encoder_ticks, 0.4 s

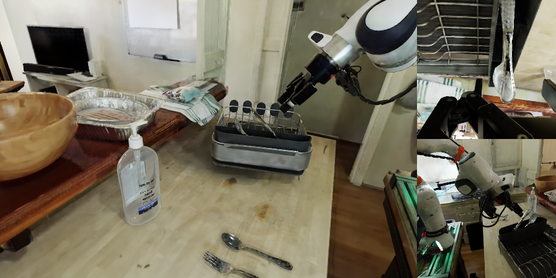R joints 26 -28 -45 -165 16 177 -52, 462 -98 250, 59 15 -80, -26 97 -1, 69. Camera 384 605 480, 36 -81 -46, -91 -42 3
2349,1728,1541,172,2224,4062,1461,69

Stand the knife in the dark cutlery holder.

2188,1643,1675,153,2189,3959,1511,84
